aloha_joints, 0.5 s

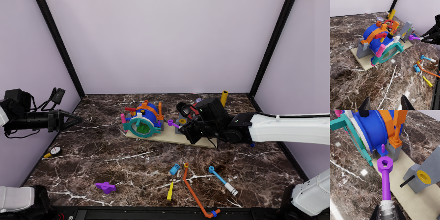R joints 56 83 52 -6 6 2, 274 -78 156, 57 56 -60, 71 -70 2, 18. L joints 18 67 52 -52 66 38, 264 322 220, 43 -82 -38, -71 -57 41, 39. Camera -173 -25 634, 76 3 -65, 2 -100 -2
[0.317, 1.167, 0.915, -0.905, 1.149, 0.668, 0.41, 0.982, 1.449, 0.907, -0.108, 0.106, 0.042, 0.19]

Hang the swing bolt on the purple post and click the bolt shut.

[0.317, 1.167, 0.915, -0.905, 1.149, 0.668, 0.41, 1.052, 1.658, 1.007, 0.088, 0.296, 0.169, 0.00]
